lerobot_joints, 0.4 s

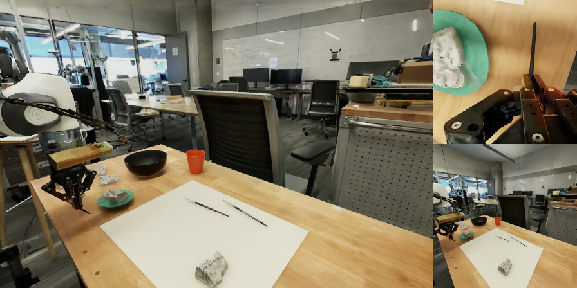R joints 15 9 10 -154 -6 163 -68, 360 179 47, -1 -2 -100, -99 -16 1, 4. Camera 240 -468 387, 70 64 -31, 67 -74 -2
{"j1.pos": 15.2, "j2.pos": 9.0, "j3.pos": 10.2, "j4.pos": -154.4, "j5.pos": -6.2, "j6.pos": 162.8, "j7.pos": -68.3, "grip.pos": 5}

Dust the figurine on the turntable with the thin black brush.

{"j1.pos": 15.6, "j2.pos": 0.3, "j3.pos": 10.9, "j4.pos": -149.0, "j5.pos": -24.9, "j6.pos": 145.5, "j7.pos": -55.7, "grip.pos": 0}
